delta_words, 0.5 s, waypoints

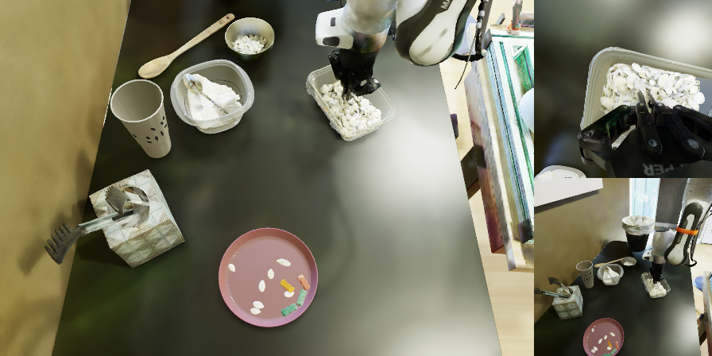R 179 766 594, 2 100 0, 63 -1 -78, 9. Camera 817, 0 89 45, 100 0 0

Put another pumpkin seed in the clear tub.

R left 5 up 1 away 2 ccw 2 tipleft 1 close 9
